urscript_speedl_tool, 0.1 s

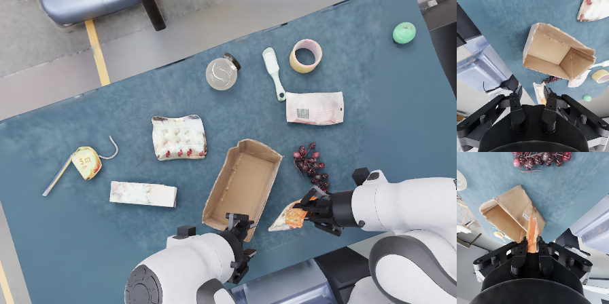R 174 740 -87, -60 79 -14, 53 26 -81, 14. L 48 692 -140, 47 88 4, 1 -5 100, 50. Camera 952, 0 100 7, 100 0 0

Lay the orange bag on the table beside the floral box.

speedl(in_tool([-0.075, 0.021, -0.027, -0.07, -0.28, 0.56]), a=5) # right
rq_move(213) # right
speedl(in_tool([-0.082, -0.006, -0.024, -0.22, -0.51, -0.47]), a=5) # left
rq_move(106) # left
